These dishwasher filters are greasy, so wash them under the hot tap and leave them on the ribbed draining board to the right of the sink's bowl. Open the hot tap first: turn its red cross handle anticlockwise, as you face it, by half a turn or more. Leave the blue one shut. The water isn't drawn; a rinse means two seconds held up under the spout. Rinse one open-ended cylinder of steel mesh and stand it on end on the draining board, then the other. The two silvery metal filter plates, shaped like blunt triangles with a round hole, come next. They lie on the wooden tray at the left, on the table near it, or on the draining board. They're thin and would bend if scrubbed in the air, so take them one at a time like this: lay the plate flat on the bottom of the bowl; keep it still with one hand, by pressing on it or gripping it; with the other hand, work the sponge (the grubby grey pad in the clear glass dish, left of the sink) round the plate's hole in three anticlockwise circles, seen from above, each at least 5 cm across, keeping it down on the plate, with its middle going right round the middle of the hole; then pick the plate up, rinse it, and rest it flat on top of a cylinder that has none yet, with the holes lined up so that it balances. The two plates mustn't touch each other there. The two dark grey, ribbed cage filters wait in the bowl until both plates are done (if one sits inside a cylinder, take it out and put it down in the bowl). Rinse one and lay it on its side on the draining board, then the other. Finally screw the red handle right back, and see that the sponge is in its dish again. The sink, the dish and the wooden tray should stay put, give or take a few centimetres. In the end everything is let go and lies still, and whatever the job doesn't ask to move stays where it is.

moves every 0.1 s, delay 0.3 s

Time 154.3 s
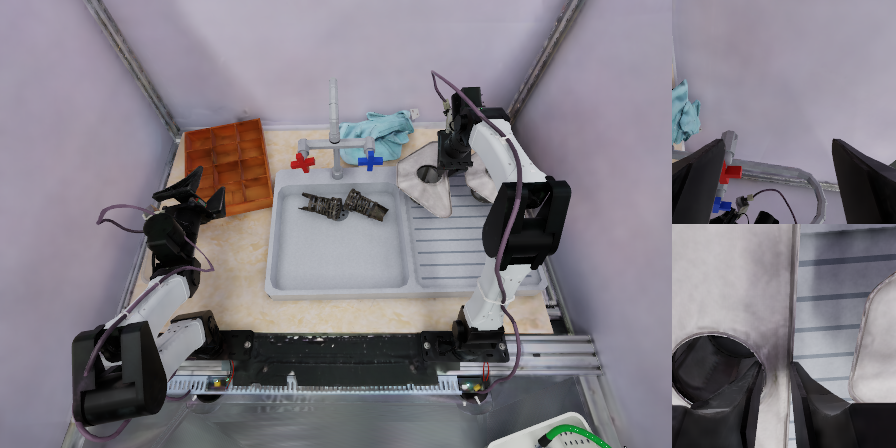C561 R565680387503591541600500493023 L415656368499502600472404501079

R500497501
hold
hold
hold
R500500501500500500540
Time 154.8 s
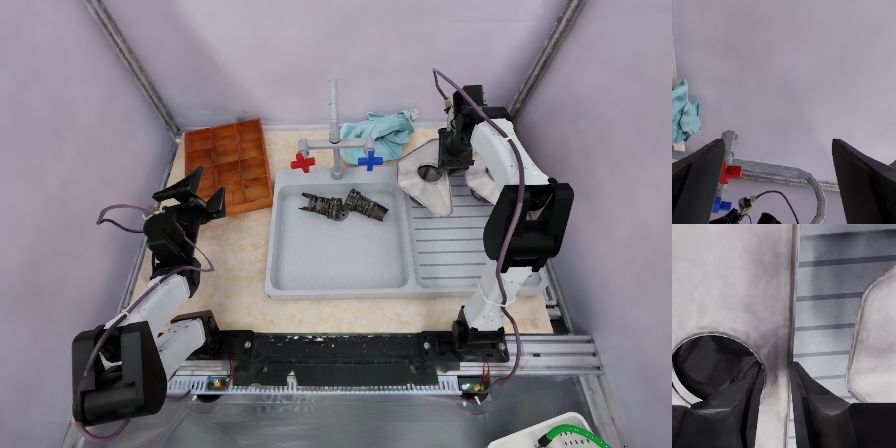C561 R565678387503591542600500493023 L415656368499502600472404501079

R499500501500500500540
R499500501500500500540
R500500501500500500517
R500499501500500500513
R500500501500500500508
hold
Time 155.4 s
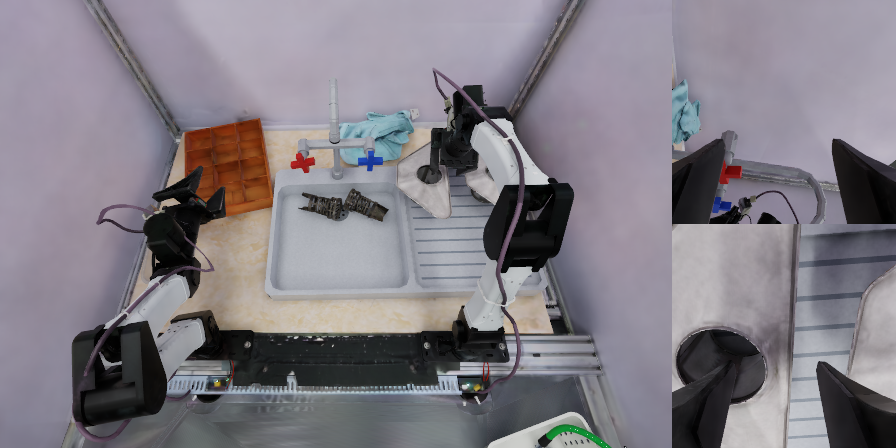C561 R565678387503591542600500493068 L415656368499502600472404501079

hold
hold
R500490494497500499500
R500480489495499498500
R493466486498495495500
R488462483499491492500
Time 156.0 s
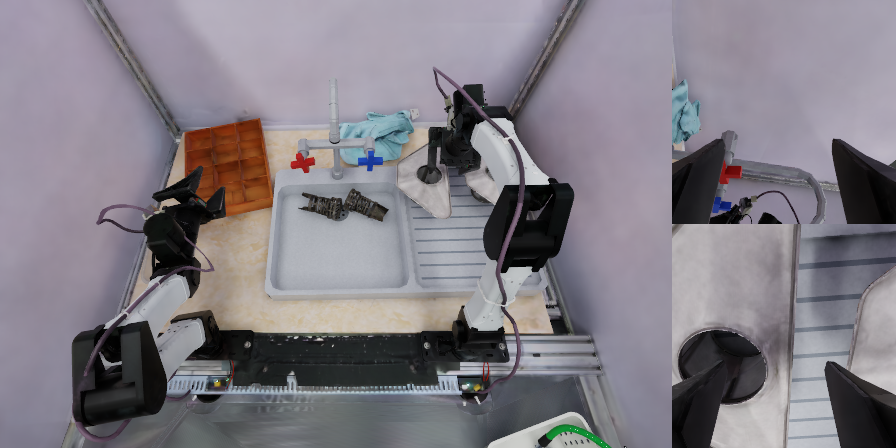C561 R565677388503590543600500493075 L415656368499502600472404501079

R470476472501483487500
R456485466505477483500
R440501460507471481500
R433515460508468479500
R427526471510465480500
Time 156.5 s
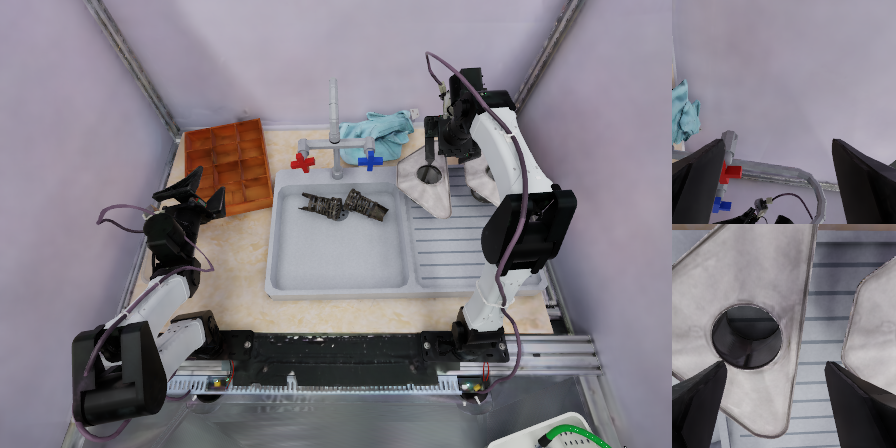C561 R557664384503588547600493506076 L415656368499502600472404501079

R423532479511463480500
R423541491511458482500
R424545500512454484500
R440551511508457486500
R453559517504461487500
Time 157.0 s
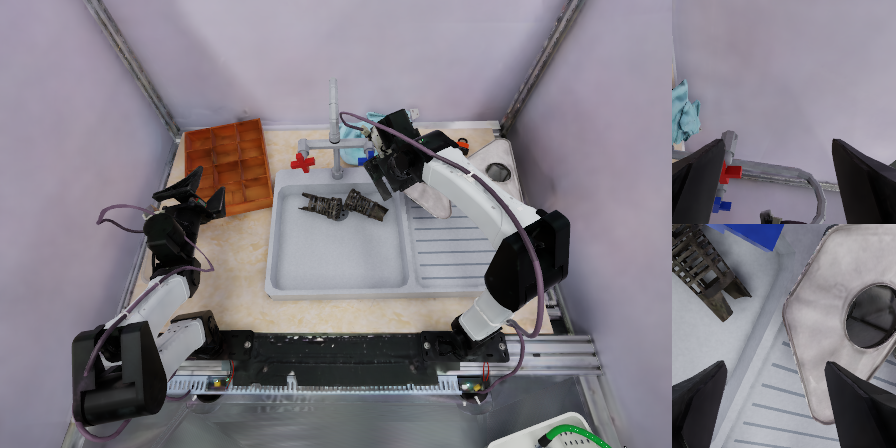C561 R524671368495584554580471552076 L415656368499502600472404501079

R472553516500473490500
R485543510498482493500
R494528505498490496500
R498520501498494497500
R500518499498497498500
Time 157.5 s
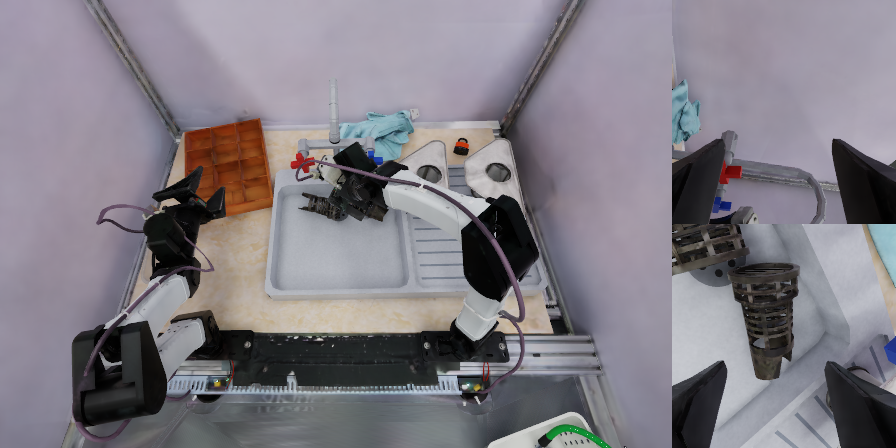C561 R507686372481583553547460579076 L415656368499502600472404501079

R502519498497499498500
R503519498497499498500
R503519497497500497500
R504518497497500497500
R504514498498500498500
